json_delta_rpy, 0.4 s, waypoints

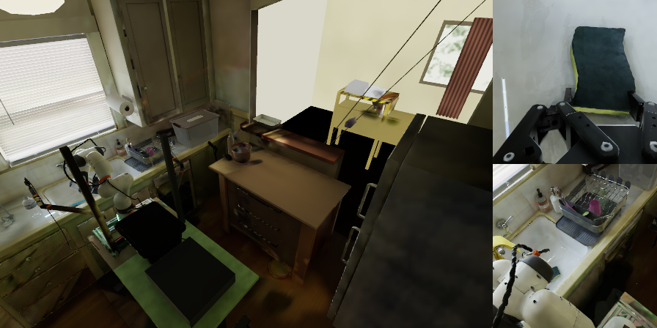R 527 -48 17, -11 -66 -74, -97 22 -5, 62. Camera -1650 438 1621, 54 -62 -57, -75 -66 0

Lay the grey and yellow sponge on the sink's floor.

{"arm": {"position": {"x": -1.4, "y": 2.8, "z": 11.7}, "rotation": {"roll": -0.1, "pitch": -0.2, "yaw": 0.0}, "grip": 0.88}}
